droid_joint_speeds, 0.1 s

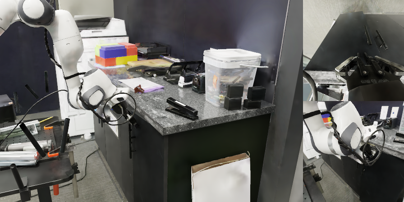R joints 9 47 -12 -121 -18 204 19, 672 19 18, 57 2 -82, -7 100 -2, 18. Camera 310 -1146 579, 34 88 -34, 93 -36 0

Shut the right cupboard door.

[0.05, 0.06, -0.03, 0.10, 0.06, -0.01, 0.01, 0.78]
